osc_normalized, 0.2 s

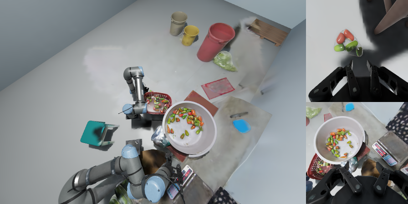R 371 -268 904, 45 -1 -89, 0 -100 0, 88. L 178 632 112, 19 -10 -98, -41 -91 2, 50. Camera 256 -32 1633, 2 30 -95, 100 -9 0

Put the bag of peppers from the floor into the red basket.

[0.000, 0.000, 0.000, 0.000, 0.000, 0.000, -1.00, 0.022, -0.009, -0.112, 0.000, 0.000, 0.000, -0.15]
